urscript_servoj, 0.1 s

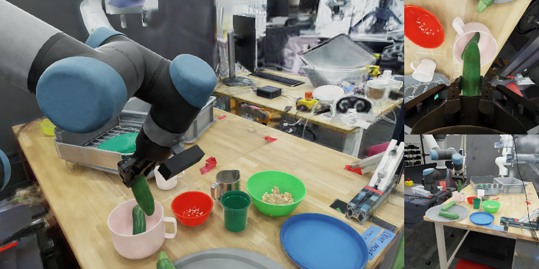R joints -221 -86 119 -91 -73 33, 377 -52 189, -19 55 -81, -97 -23 7, 34. Camera 180 -547 521, 55 72 -42, 77 -63 -5
servoj([-3.8528, -1.4994, 2.0717, -1.5857, -1.2727, 0.5704])
rq_move(154)

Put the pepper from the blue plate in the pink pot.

servoj([-3.8524, -1.4610, 2.1056, -1.6582, -1.2732, 0.5697])
